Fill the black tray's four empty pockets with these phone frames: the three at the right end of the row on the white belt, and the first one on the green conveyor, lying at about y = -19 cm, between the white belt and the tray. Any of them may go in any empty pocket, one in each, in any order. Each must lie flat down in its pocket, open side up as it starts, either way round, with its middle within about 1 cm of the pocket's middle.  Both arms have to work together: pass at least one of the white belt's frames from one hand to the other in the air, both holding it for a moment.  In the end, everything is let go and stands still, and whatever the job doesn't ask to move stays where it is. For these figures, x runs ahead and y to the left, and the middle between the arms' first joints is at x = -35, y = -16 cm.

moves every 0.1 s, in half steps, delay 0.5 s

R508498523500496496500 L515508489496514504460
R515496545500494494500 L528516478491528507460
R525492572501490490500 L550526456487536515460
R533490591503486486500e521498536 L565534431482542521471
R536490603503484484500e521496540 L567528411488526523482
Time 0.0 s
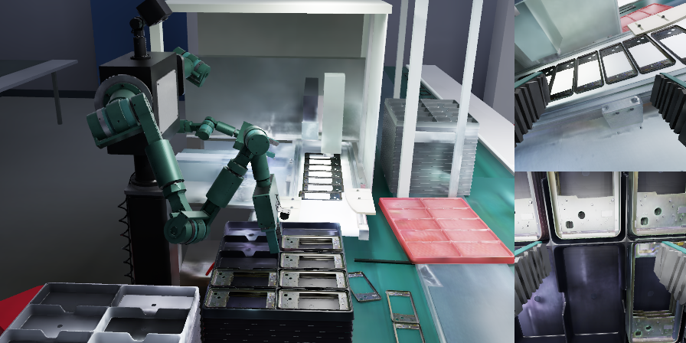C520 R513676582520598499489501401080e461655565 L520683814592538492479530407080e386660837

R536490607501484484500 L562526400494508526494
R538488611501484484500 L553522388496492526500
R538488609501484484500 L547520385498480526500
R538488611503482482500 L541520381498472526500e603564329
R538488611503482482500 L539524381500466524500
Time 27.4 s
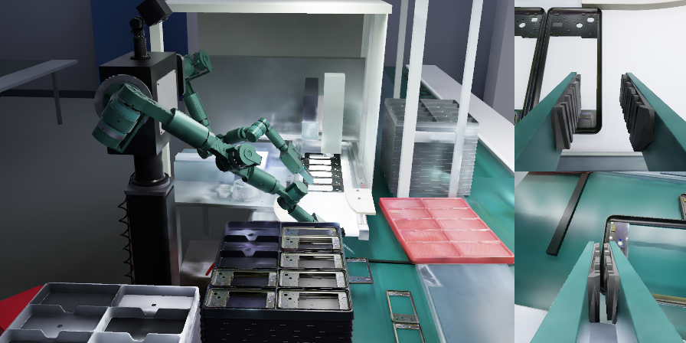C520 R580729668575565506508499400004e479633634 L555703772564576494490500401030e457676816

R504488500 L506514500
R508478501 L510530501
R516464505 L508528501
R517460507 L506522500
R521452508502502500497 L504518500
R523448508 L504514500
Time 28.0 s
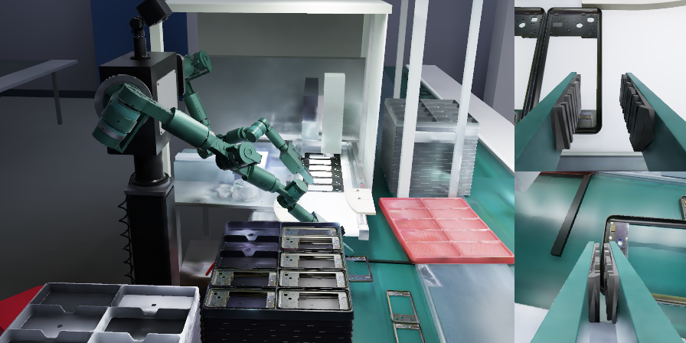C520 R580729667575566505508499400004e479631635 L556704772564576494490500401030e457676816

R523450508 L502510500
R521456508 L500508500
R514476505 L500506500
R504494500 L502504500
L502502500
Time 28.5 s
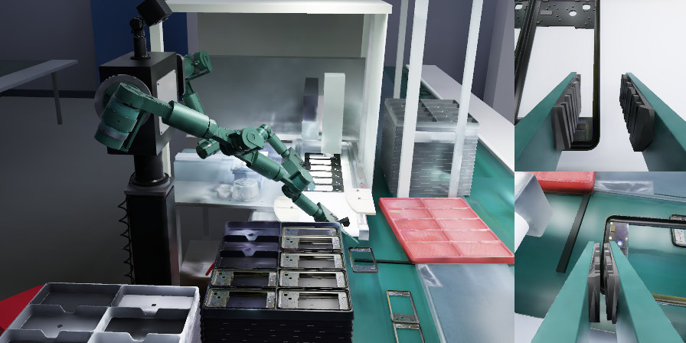C520 R584719668575566505507499400004e482622639 L557710771564576493490500401030e456676816

hold
hold
hold
R502496500e500500498
R508492501500502500497e500506494
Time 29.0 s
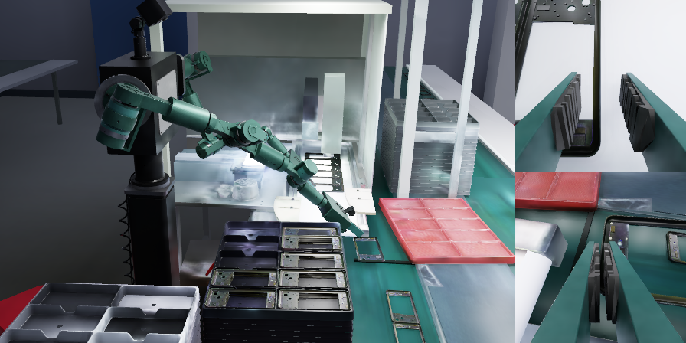C520 R587712670575566505507499400004e484616639 L558711771565576493490500401030e456676816

R516484499500504498497e501514490
R522478500500506496497e501518486
R524472500500508496497e501526482
R524468496500508496497e502528478
R525464494500506496497e500530476
R521460492500508498497e500532474
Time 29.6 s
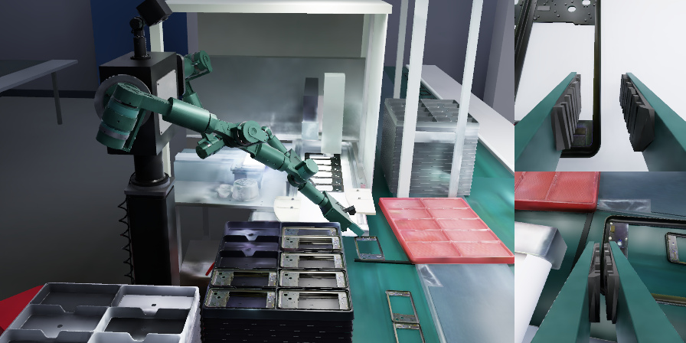C520 R589710670576565504506500400004e484618638 L558711771565576493490500401030e456676816

R515456491500508500497e496536476
R507456488502506500497e496540468
R497456490502506500497e495538463
R489454491502504502497e492536467
R481454491e493538465
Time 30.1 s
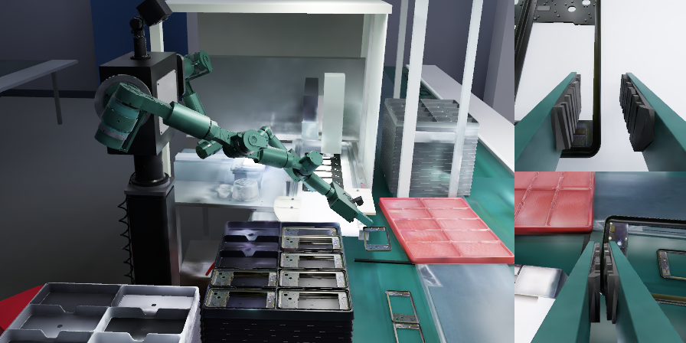C520 R595701670578563500500500400004e484624633 L558711771565576493490500401030e456676816

R475458488502500502497e491536463
R467462489502498504497e490534467
R463464489502496504497e488532469
R461468491500494504497e490528471
R461472491500494504497e490522475
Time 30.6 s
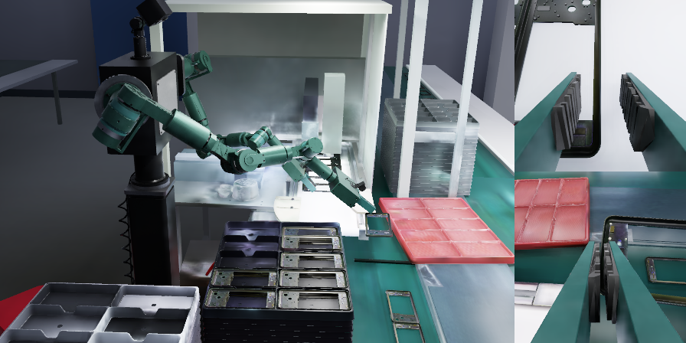C520 R595686667578563497495501400004e482634624 L558711771565576493490500401030e456676816

R464476493500496504497e492520479
R470482494500496502497e493514485
R476488494e493512485
R486494495500498502497e497506492
R496498500e498502498
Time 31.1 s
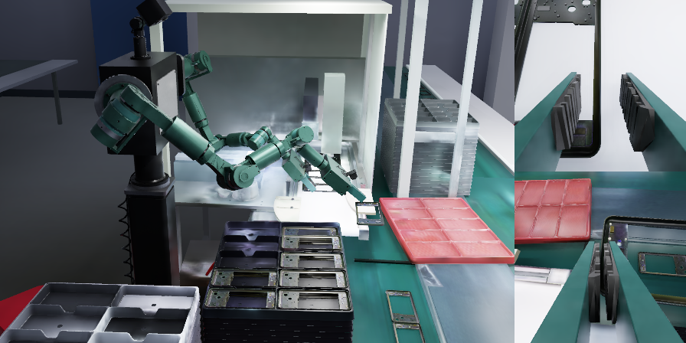C520 R585676666576566501500502400004e480642617 L558711771565576493490500401030e456676816

hold
hold
hold
hold
R489498485500508498497 L500500500500500500470
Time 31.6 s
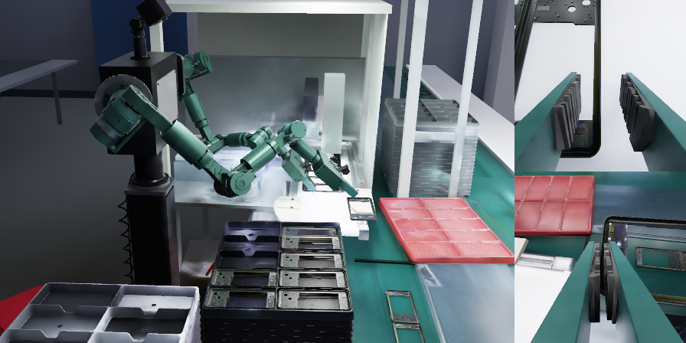C520 R580673664574567503502502400004e478645613 L558711771565576493490500401030e456676816

R476496472502518498497 L500500500500500500470
R465494459502526498497 L500500500500500500480
R460492451502530498497 L500500500500500500491
R448492440502538498497
R441490431504544498497
R436490425504548498497 L500492500
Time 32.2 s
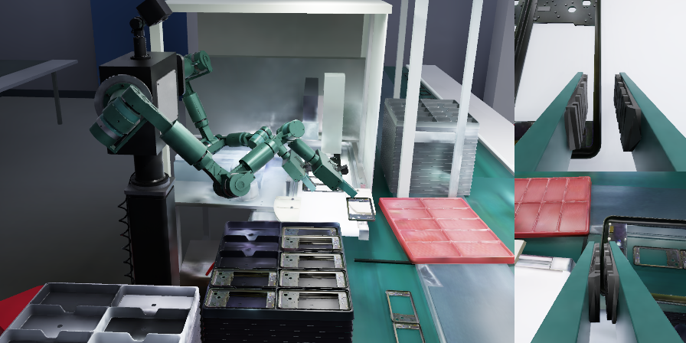C520 R578673662575566500497502400004e477646613 L558711772565576493490500401015e456676816

R430490418504552496497 L500482500
R428492416504552496497 L496470496
R430492416504550498497 L497458492
R430492416504550496497 L479458466500506500496
R430494416504550496497 L460460443500512500496
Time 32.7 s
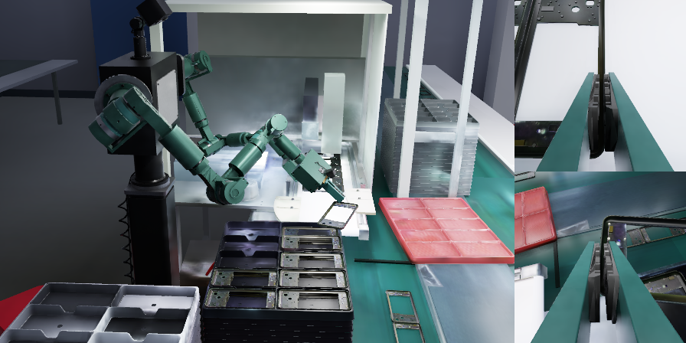C520 R565670645571565475462506408004e472651615 L558711772565576494490500400004e456676816

R428496416504550498497 L451452428500524500496
R430498416504548496497 L446444422500532500496
R430500416504546496497 L444440422500538500496
R428504416504546498497 L446438422500542500496
R432510421504544498497 L446438422500544500496e522490470
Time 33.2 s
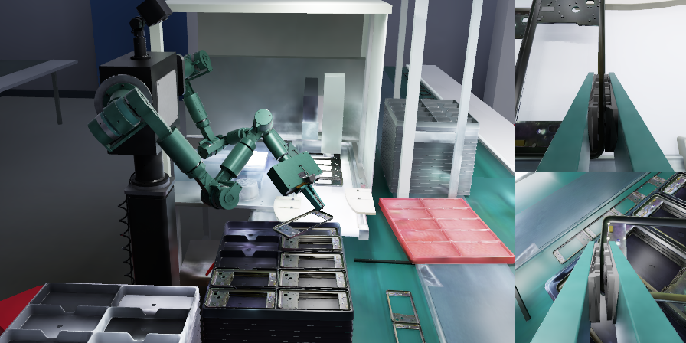C520 R545668622554565446423511437004e468655617 L554703768564576492488500401004e458675814

R432516423504542498497 L446436422500546500496e529488466
R446520446502528498497 L446434422498548500496
R462524467502516498497 L446432422498550498496
R481516485500506500497e478516504 L451438430500546498496
R494504496e487508515 L457444439500542500496
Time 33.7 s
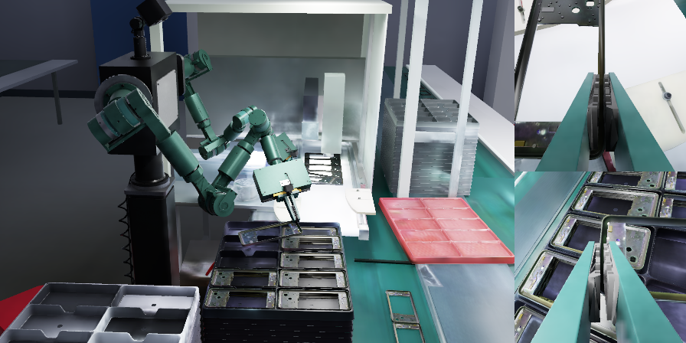C520 R524668598525567430403516481004e466658613 L538686744556577469451501413005e463673807

L469460454500532500496
L478470468500522500496
L489484485500510500496
L498496496
hold
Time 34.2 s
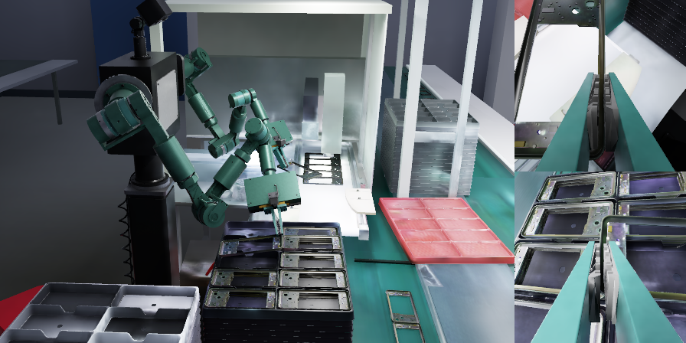C520 R515672589514567428402517496004e462662609 L525671726539577449420500440005e472669799

hold
hold
R500528502502502496497
R498556506503502492497
R496548504
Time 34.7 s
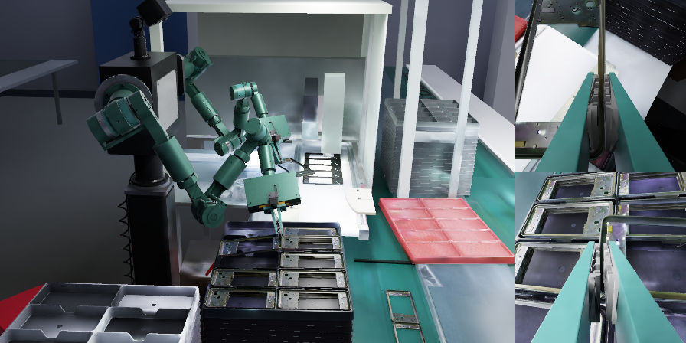C520 R515672589514567428402517496004e460663610 L521665720531577444413500451005e477665795

R496534502
R494520502500500502497
R490510501
R492506501500500502497
R492506501
R496508500500500506497
R500512500501500508497
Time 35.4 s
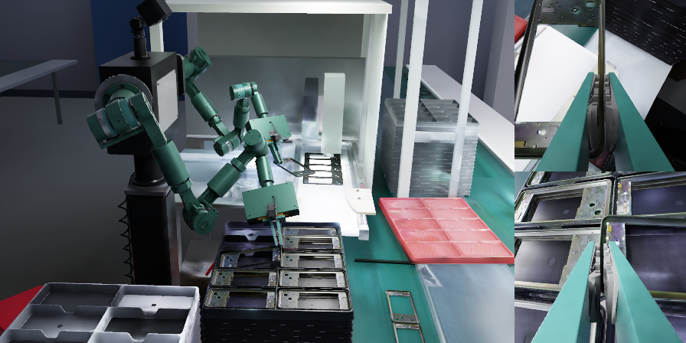C520 R515682589516568428402521497004e455666610 L521665720532577444413501451005e477665795

R502510500
R502504500
hold
hold
hold
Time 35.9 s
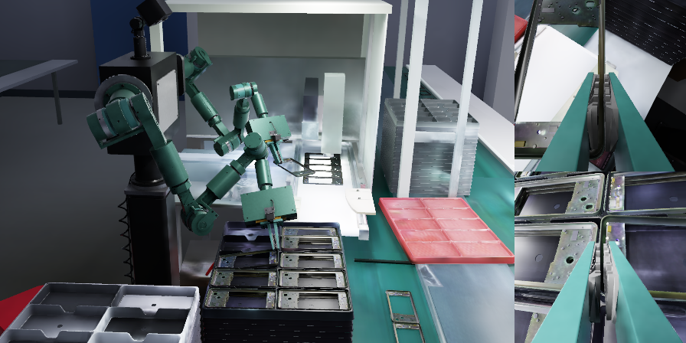C520 R513685590513568428401516497004e454667610 L521665720532577444413501451005e477665795

hold
R498500500500500500514 L497500490500504500496
R498498500500500500510 L493498481500510500496
R498498500 L490498471500514500496
R496498500 L489498465500516500496
R496490500 L487498461500520500496
R498482500 L485498457498522500496
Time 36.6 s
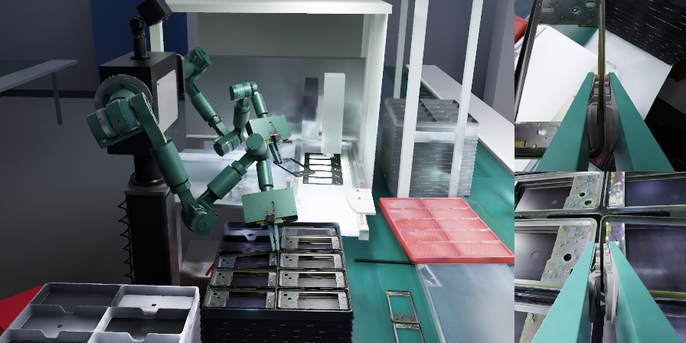C520 R513685590513569428401515497006e454667610 L521665720531577444412501452005e478665795

R500468500 L485496457498522500496
R500458500 L485498457500522500496e525480492
R523466516503486514500 L485498457500522500496e527478494
R544474531506472531500 L487496457500520500496
R543472545511454545516 L485496457500520500496
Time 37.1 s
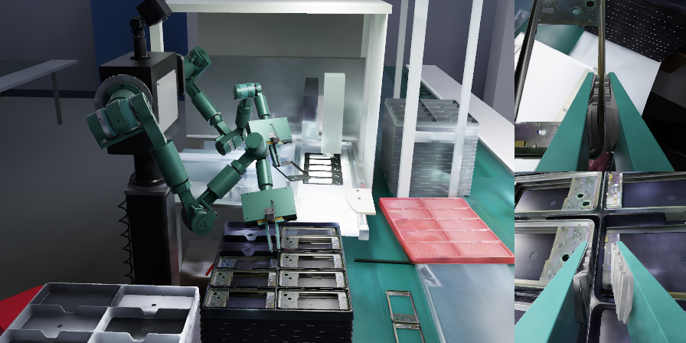C520 R512684590513569429401515497014e456666611 L517665710521577439405500468005e480662792

R536470555514438557516 L483496457500522500496
R530470558514432555508e547452518 L485498457500522500496
R524470560516430553500e541454519 L485498457500522500496e525472488
R517474563516428551500 L485496457500522500496e527470488
R515472565517426545500 L487496457500522500496
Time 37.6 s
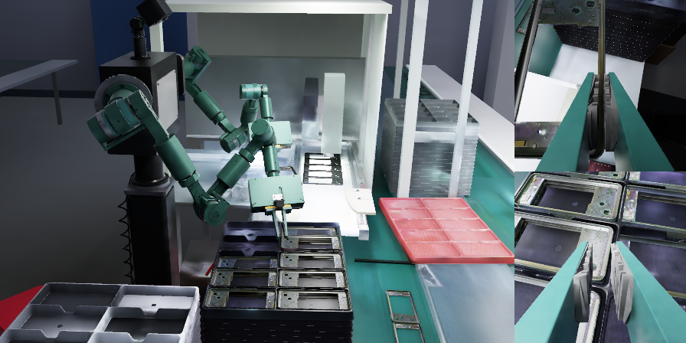C520 R518675594512573433402498481018e464660612 L514665700509577437401500486005e485658789

R513474565519422542500 L487496457500520500496
R511474567519422540500 L485496459498520500496
R507476565517424535500 L487498465498518500496
R505478565518424529500 L488498469500514502496e523468490
R502484550513444519500 L492496475500512500496e524468496
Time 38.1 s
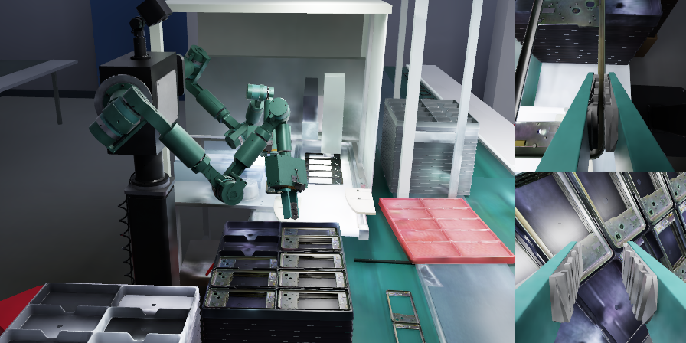C520 R525668611509587452449462423030e477646615 L509665688495577437400501508005e490651784

R499488534509462513500 L495496484500510498496
R499494516506480506500 L499500492
R500498504
hold
hold
